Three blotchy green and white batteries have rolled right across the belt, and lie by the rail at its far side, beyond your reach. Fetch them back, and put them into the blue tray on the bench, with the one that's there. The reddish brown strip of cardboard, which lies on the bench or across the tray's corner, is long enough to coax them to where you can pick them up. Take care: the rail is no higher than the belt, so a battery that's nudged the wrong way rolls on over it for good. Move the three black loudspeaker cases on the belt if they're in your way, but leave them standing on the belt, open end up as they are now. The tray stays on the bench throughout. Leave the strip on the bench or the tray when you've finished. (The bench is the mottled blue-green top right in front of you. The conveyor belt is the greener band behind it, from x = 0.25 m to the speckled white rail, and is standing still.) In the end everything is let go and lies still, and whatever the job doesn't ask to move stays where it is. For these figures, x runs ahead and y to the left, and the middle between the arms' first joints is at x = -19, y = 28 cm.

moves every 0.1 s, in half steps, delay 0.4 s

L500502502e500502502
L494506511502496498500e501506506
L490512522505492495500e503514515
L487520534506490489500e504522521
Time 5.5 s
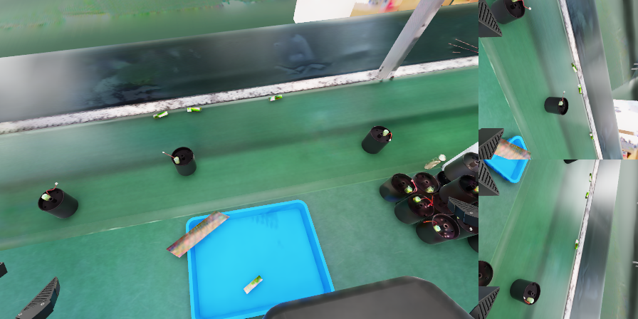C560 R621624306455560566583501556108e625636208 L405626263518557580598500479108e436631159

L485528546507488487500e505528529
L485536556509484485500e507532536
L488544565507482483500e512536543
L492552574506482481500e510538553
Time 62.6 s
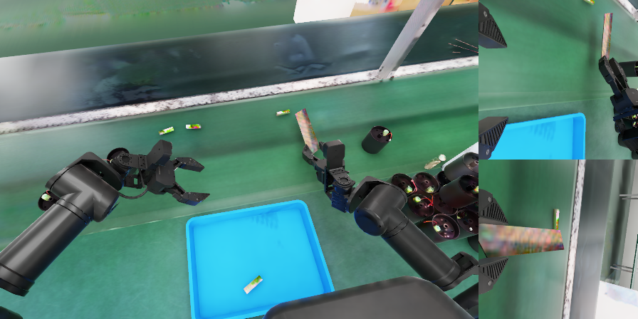C560 R568679366493547588598486515043e624639242 L477668326573566518525500403087e404605236

R535524348496520511490e549454454
R539522347491520515490e546450460
R546520350487522514490e543450465
R549520357485522514490e536452472
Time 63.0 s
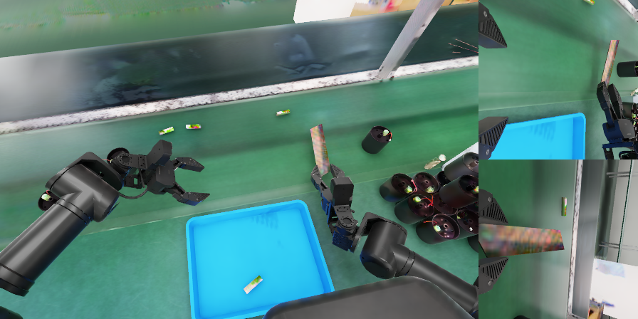C560 R575680343505539592599486500043e634632231 L477668326573566518525500403087e404605236

R547516366483520513490e532454480
R545516380482520509490e527460485
R537510401484518507490e520468490
R526508426487512506490e514476492
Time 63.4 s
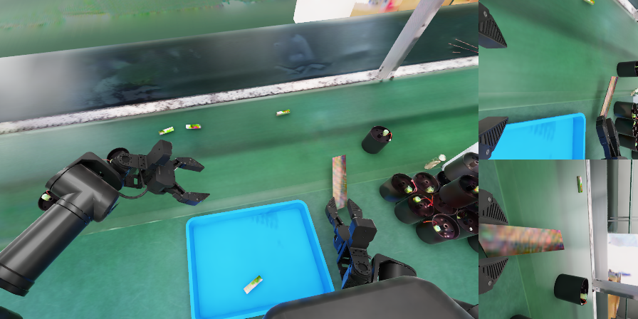C560 R584683315517544588598496483043e642623224 L477668326573566518525500403087e404605236

R515504454491506504490e509484496
R506500481e504492499
R499500494
hold
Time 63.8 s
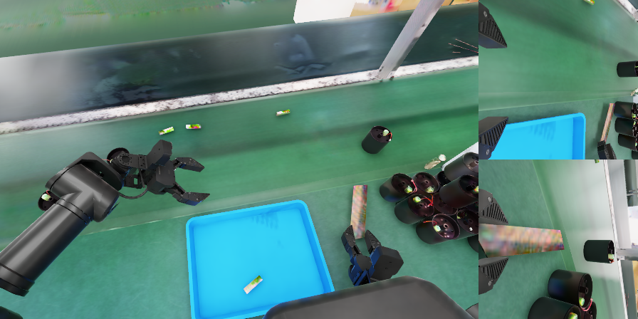C560 R593685295525554581596499470043e647617221 L477668326573566518525500403087e404605236

hold
hold
R500510500
R500518500
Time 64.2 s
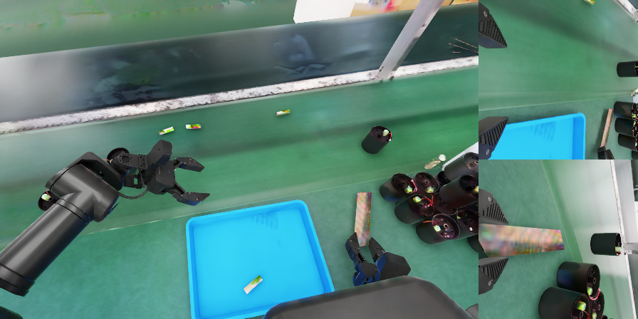C560 R595686289526557578595500468043e648614220 L477668326573566518525500403087e404605236

R500522500e487514469
R500522500e485514463
R505518497
R504510499500500498540
R502504500500500498540
R502502500500500500540
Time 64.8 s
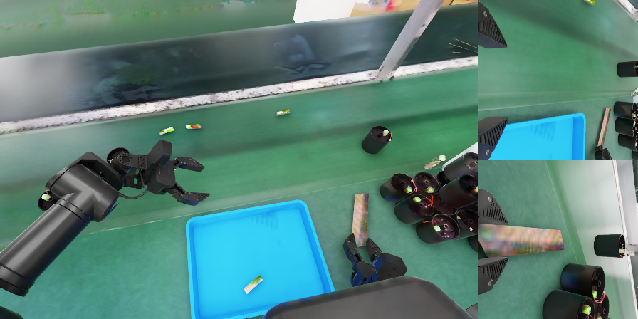C560 R594689289526557578595501468043e647616218 L477668326573566518525500403087e404605236

R502500502500500500524
R502500502500500500510
hold
hold
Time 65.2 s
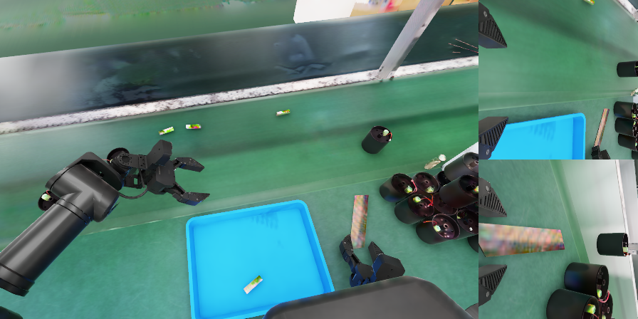C560 R594691289526557578595500468071e646617215 L477668326573566518525500403087e404605236

hold
hold
R500488500
R500476500
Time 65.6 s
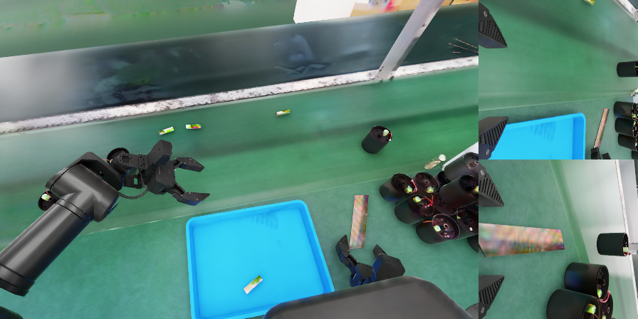C560 R595691289526557578595500468087e646617215 L477668326573566518525500403087e404605236

R498468500e504486480
R498470500e501486472
R501470496
R500480498
R498492500
Re495502483
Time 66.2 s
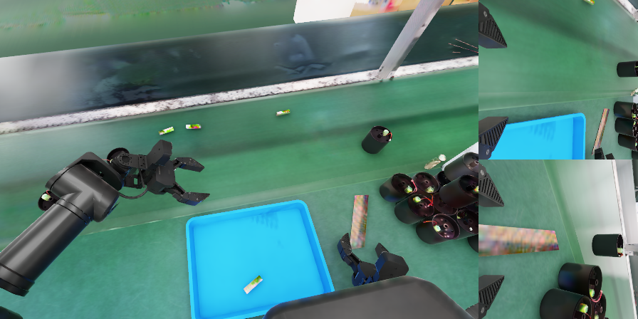C560 R595686289526557578595500468087e647615214 L477668326573566518525500403087e404605236

Re495502483
hold
hold
hold
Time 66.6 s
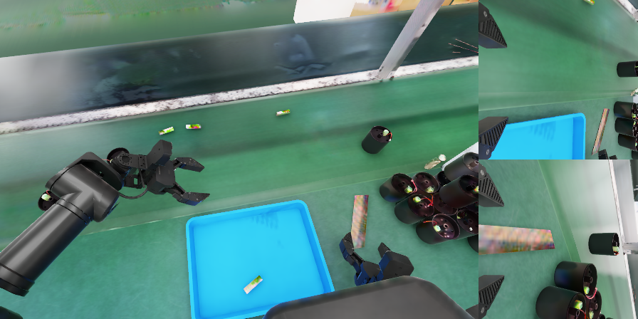C560 R595684289526557578595500468087e648613213 L477668326573566518525500403087e404605236

hold
hold
hold
hold
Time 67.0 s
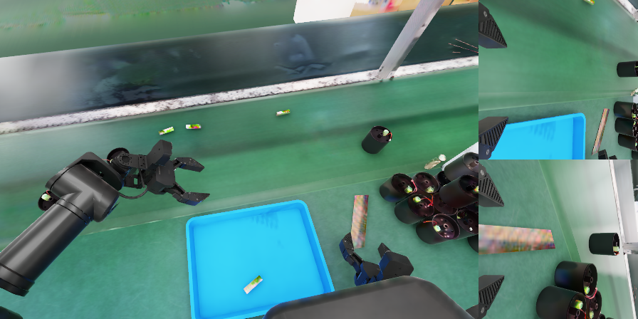C560 R595683289526557578595500468087e647613211 L477668326573566518525500403087e404605236

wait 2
R499500508502500498500e498504500
R497500528507496497500e492514500
R491502559513492494500e487526506
R489500590520488490500e477540512
R486498617525486486500e470552519
R486496640528486483500e460562527
R484494660528484481500e452568538
R486492674526486480500e444570550
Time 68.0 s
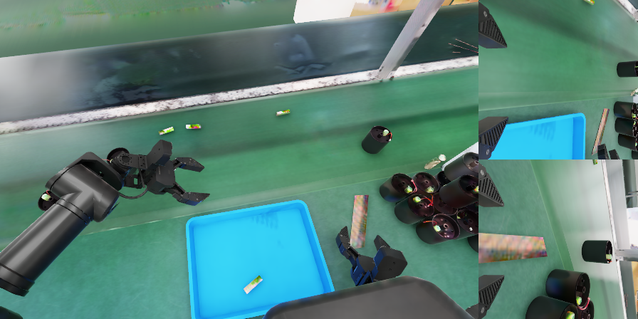C560 R593684297524552582596500473087e645617211 L477668326573566518525500403087e404605236

R490488685522488480500e437570564
R488486693516488481500e428568578
R490484695511490484500e422560589
R490484695504494489500e416550602
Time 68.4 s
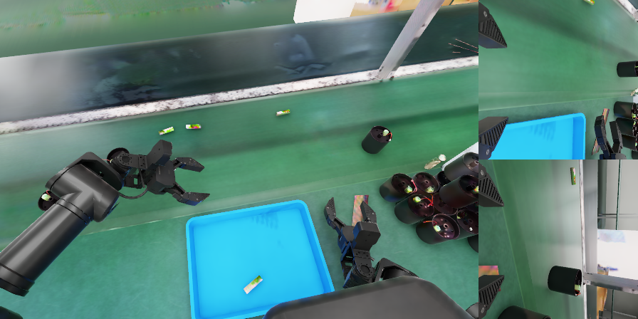C560 R588684324517534593598492485087e637628217 L477668326573566518525500403087e404605236

R485486688500494492500e410536611
R472482680494492497500e407522617
R461484664489490504500e407506617
R446478647486490510500e409490615
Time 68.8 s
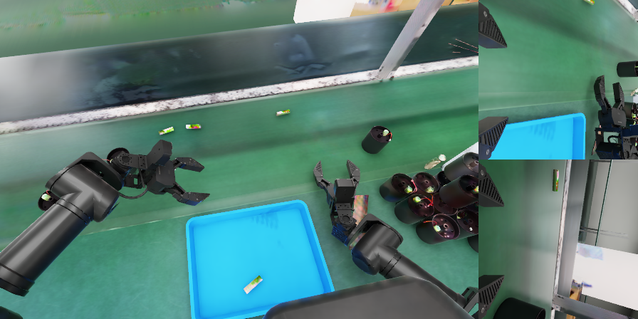C560 R584684361511524596598480494087e623641232 L477668326573566518525500403087e404605236

R433476628483488513500e412476610
R417472608483484515500e418464603
R410468589483484517500e426456592
R408468568485484515500e434452579
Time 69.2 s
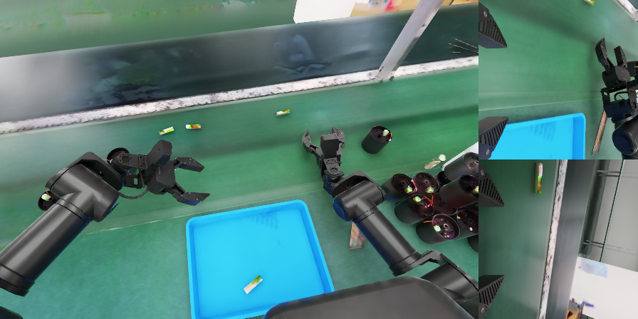C560 R577683394503531595598479504087e605644253 L477668326573566518525500403087e404605236

R411466550487484516500e443454565
R422470534488486512500e454460550
R441474523490490508500e467466536
R465480514495494507500e480478521
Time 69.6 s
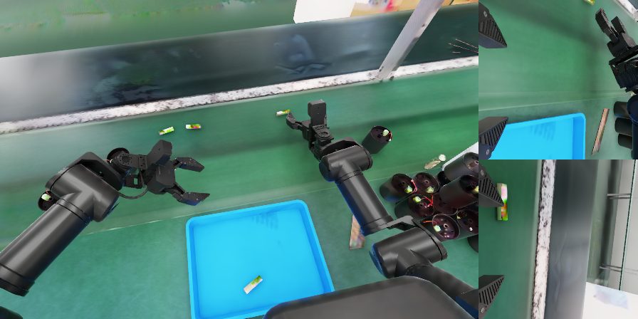C560 R560680413488543589598490518087e589638272 L477668326573566518525500403087e404605236

R489492506e492492509
hold
hold
hold
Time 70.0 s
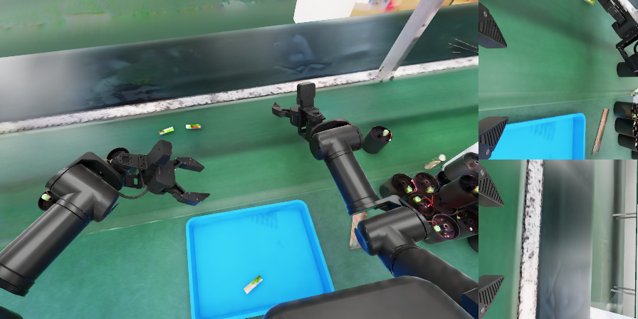C560 R545675419476549584596499527087e581631281 L477668326573566518525500403087e404605236

hold
R500510502
R500522502
R500532500
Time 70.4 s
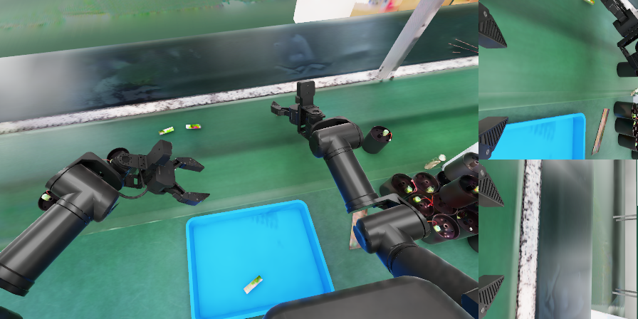C560 R544675419476549584596500528087e580631281 L477668326573566518525500403087e404605236

R500532500
R500530500e510490510
R500528500e512488512
R508530501
R504532501
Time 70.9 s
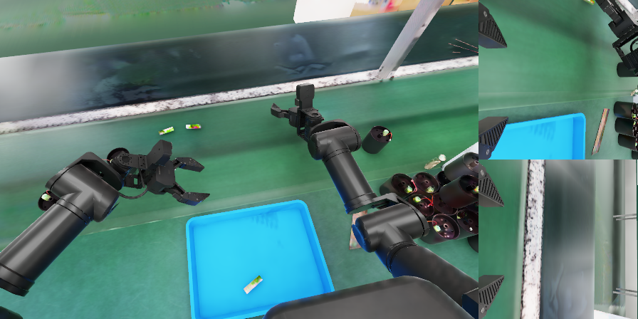C560 R545679420476549584596501527087e580630282 L477668326573566518525500403087e404605236

R500530500
R498528500
R500516500500500498460
R500506500500500498460
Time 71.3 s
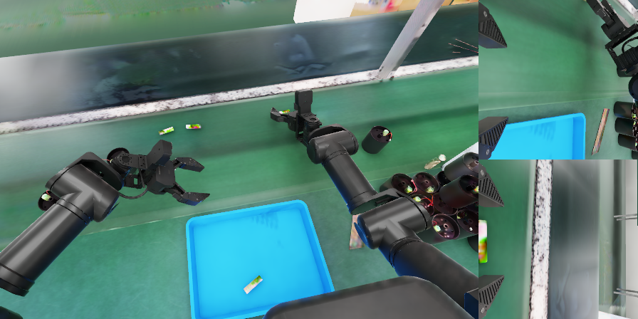C560 R545685420476549584596501527087e580628284 L477668326573566518525500403087e404605236

R498498502502498500460
R498502500500498500460
R500502498500500498460
R500502498500500498460
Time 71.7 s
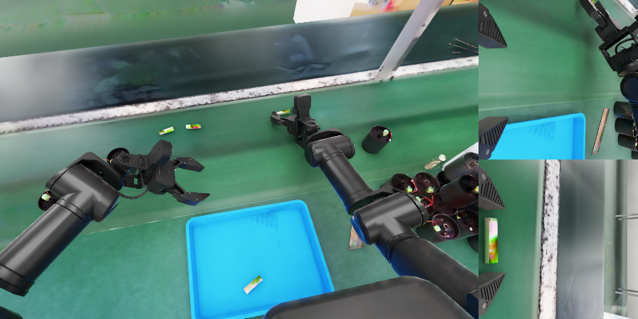C560 R545690420476549584596500527072e578626286 L477668326573566518525500403087e404605236

R498502498500500500460
R500490500
R500478500
R504468501
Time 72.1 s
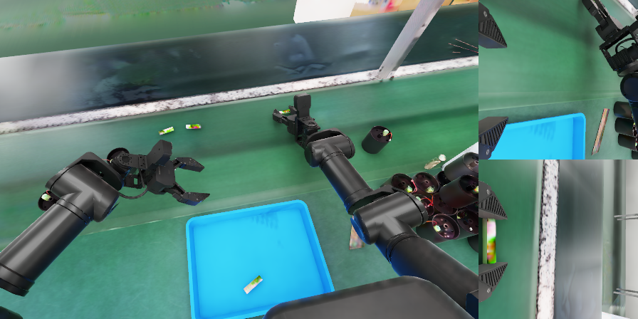C560 R545689420476548584596500528057e578626286 L477668326573566518525500403087e404605236

R504466503e533504496
R506466503e535500500
R504468503
R500464502
